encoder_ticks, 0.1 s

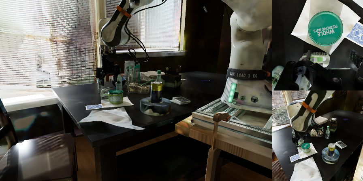R joints 34 36 -13 -108 5 147 18, 606 227 108, 8 -5 -100, -5 100 -6, 87. Camera -184 778 309, 70 -67 -24, -70 -72 0
2432,2462,1904,819,2106,3716,2253,87

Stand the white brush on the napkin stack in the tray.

2495,2476,1838,838,2099,3701,2437,88
